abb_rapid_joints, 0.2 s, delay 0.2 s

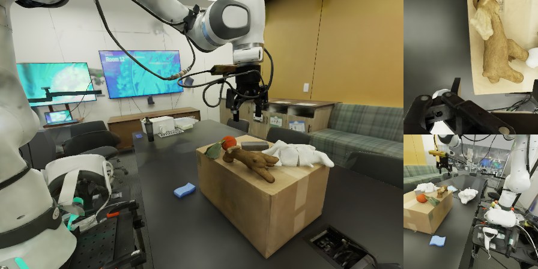R joints 2 10 -3 -104 0 115 86, 614 -2 468, 1 1 -100, 100 6 1, 88. Camera 281 -444 596, 34 89 -30, 92 -37 -7
MoveAbsJ [2.4,10.4,-2.7,-104.2,0.4,115.4,85.6], vmax, fine, tool0;
g_MoveTo 87.7;

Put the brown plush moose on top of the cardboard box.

MoveAbsJ [2.4,11.0,-2.7,-103.6,0.4,114.6,85.5], vmax, fine, tool0;
g_MoveTo 87.8;
